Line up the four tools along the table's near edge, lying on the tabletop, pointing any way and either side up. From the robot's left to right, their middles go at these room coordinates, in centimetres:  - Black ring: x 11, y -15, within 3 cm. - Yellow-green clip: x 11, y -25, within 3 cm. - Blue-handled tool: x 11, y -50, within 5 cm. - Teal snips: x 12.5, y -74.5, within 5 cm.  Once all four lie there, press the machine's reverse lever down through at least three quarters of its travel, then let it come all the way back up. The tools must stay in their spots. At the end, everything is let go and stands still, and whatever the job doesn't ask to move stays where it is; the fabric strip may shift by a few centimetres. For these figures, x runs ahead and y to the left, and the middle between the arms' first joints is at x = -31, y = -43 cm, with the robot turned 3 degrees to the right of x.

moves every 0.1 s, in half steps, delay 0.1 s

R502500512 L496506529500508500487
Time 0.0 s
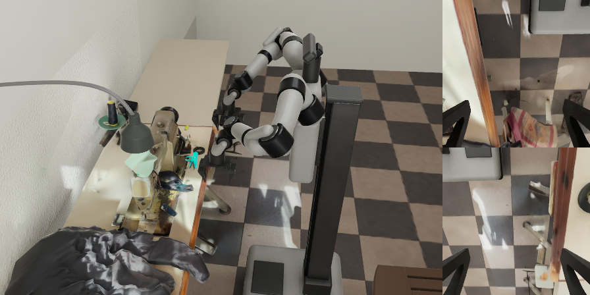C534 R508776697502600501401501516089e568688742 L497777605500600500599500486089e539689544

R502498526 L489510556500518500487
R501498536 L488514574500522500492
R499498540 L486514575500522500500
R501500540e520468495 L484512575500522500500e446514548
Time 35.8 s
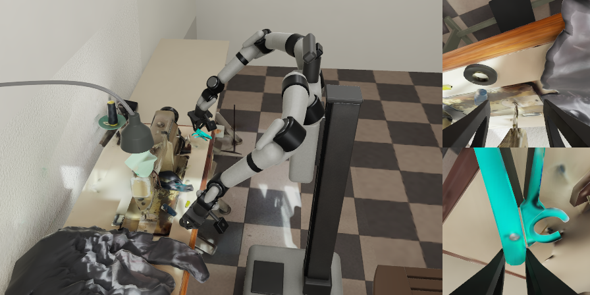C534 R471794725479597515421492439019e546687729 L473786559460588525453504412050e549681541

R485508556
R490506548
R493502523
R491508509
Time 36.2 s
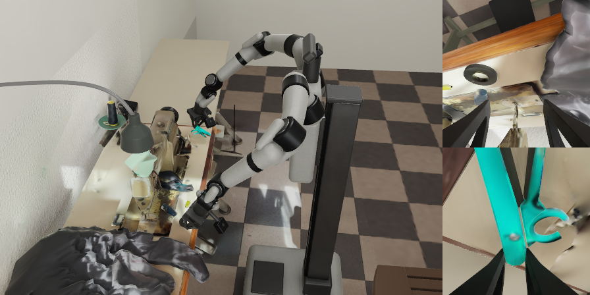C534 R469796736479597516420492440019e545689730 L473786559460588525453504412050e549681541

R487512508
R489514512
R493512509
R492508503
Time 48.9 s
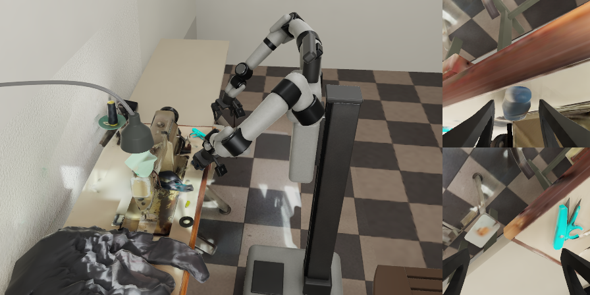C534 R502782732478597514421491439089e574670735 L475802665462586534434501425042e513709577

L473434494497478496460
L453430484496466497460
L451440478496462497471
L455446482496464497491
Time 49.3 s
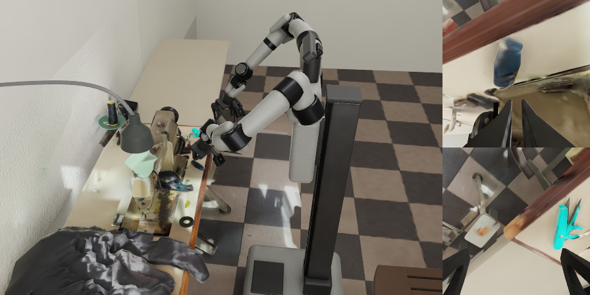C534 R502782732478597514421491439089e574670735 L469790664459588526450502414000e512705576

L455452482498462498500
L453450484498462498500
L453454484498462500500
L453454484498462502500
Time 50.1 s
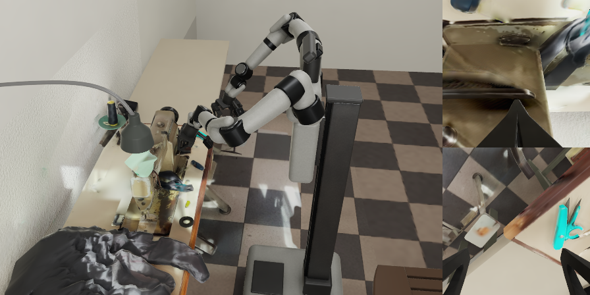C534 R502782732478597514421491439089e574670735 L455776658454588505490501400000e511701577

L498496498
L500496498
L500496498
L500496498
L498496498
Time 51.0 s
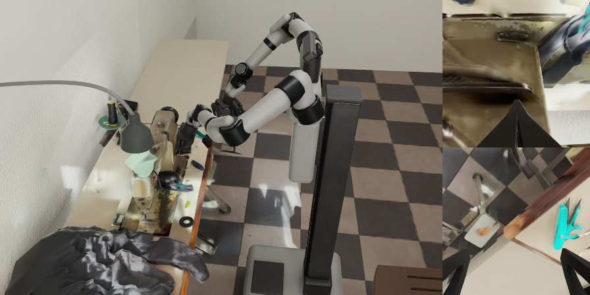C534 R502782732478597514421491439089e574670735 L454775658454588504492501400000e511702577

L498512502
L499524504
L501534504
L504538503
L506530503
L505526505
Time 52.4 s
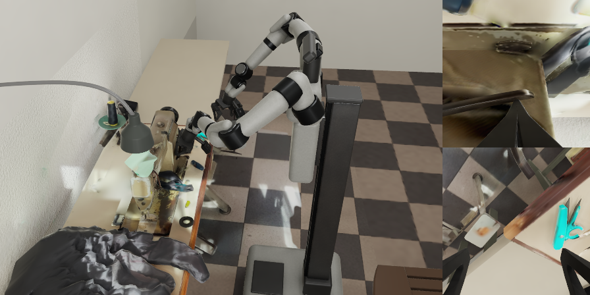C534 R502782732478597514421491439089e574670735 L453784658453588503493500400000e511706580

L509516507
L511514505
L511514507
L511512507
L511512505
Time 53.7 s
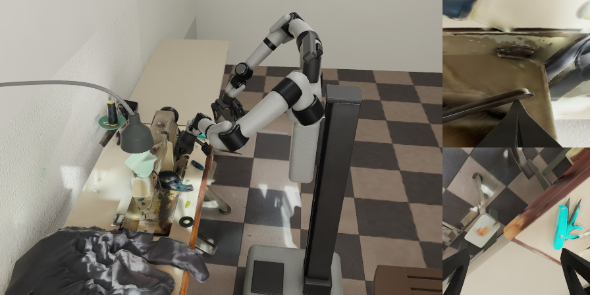C534 R502782732478597514421491439089e574670735 L453786659452588504493501400000e511708580

hold
L500506500
L500510502
L503508504
L502502502
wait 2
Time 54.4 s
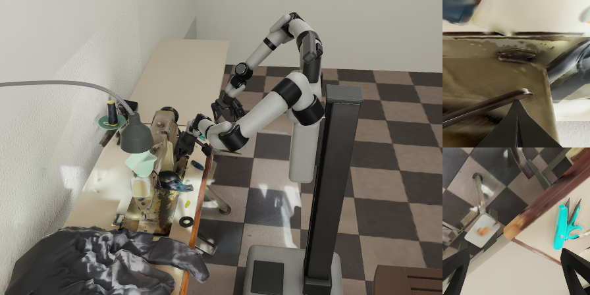C534 R502782732478597514421491439089e574670735 L453787659453588504493501400000e511708580

hold
L499488496
L499476492
L499464492
L495458491
L493456493
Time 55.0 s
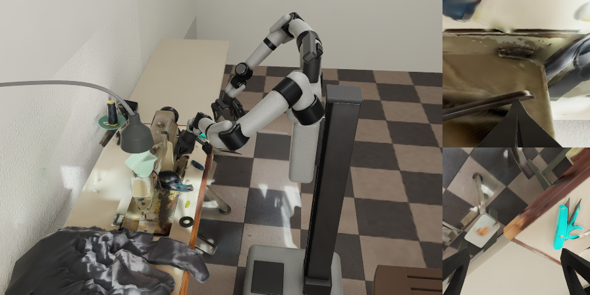C534 R502782732478597514421491439089e574670735 L454783659453588505492501400000e511706579

L491454493
L499448494
L505442493
L521432493498500502540
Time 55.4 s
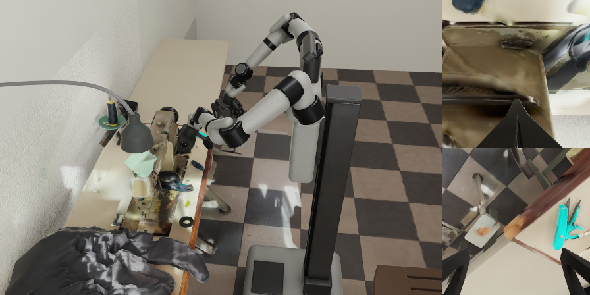C534 R502782732478597514421491439089e574670735 L458777661455589507490503400000e512701576

L530422484497498504540
L528428482497496506540
L520442483497496506540
L502464484497494504540
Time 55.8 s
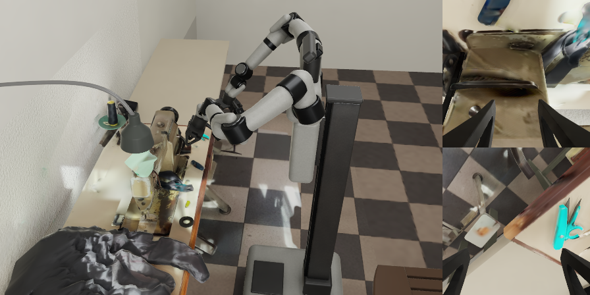C534 R502782732478597514421491439089e574670735 L467767660456589507489502401053e513696573

L490476487497494504536
L485484492499496504520
L485484492499496504508
L485484492499496504500
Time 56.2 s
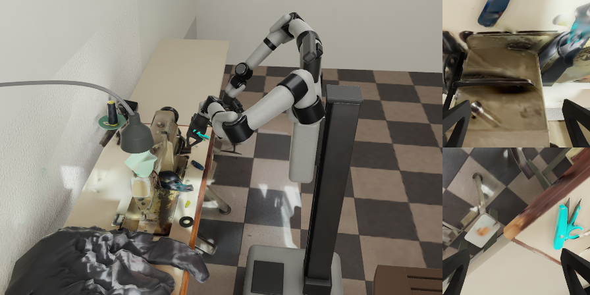C534 R502782732478597514421491439089e574670735 L468766659456589506489501401088e514695572

L485484492499496504500
L487488494
L492490497
L494492499
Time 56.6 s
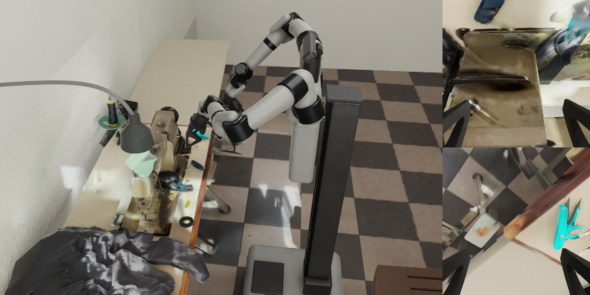C534 R502782732478597514421491439089e574670735 L466765658455589505490500400088e514694572

L496496499
hold
hold
hold
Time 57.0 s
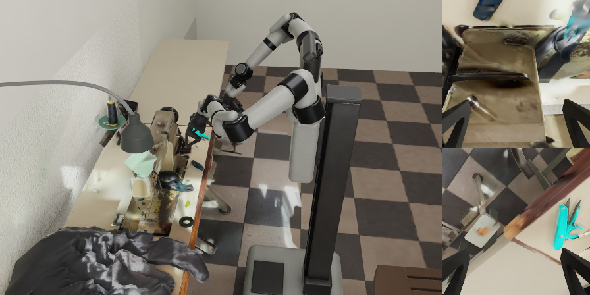C534 R502782732478597514421491439089e574670735 L466764658454589504491500400088e514694572

hold
hold
hold
hold
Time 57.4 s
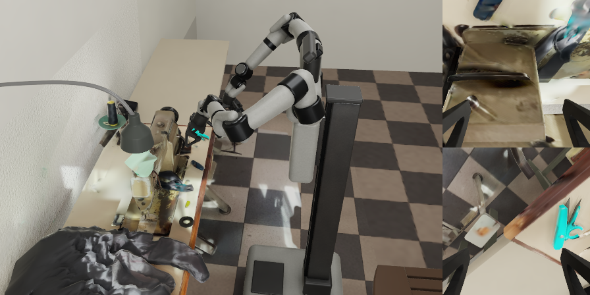C534 R502782732478597514421491439089e574670735 L466764658454589504491500400088e514694572

hold
hold
hold
hold
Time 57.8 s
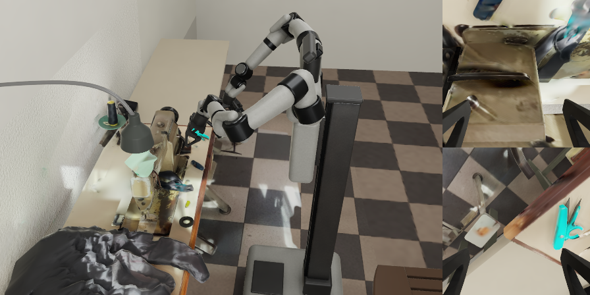C534 R502782732478597514421491439089e574670735 L466764658454589504491500400088e514694572

hold
hold
hold
hold
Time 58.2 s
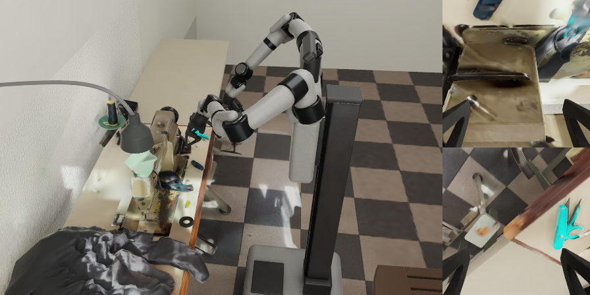C534 R502782732478597514421491439089e574670735 L466764658454589504491500400088e514694572

done
